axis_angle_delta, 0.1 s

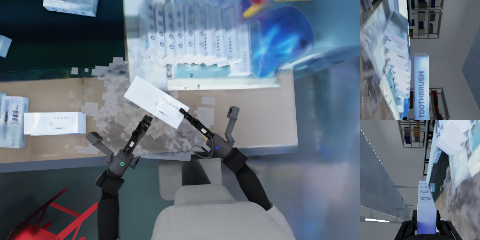R 318 49 135, 69 72 0, 0 0 -100, 29. L 296 178 135, 83 -56 0, 1 0 100, 52. Camera 277 63 701, 2 0 -100, -5 -100 0

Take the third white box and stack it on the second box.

right position: 0.0 0.0 0.0; rotation: -0.46 0.26 -0.85 0.1; gripper: 1.4
left position: 2.5 -1.4 0.0; rotation: 0.25 0.88 0.41 0.1; gripper: 4.6
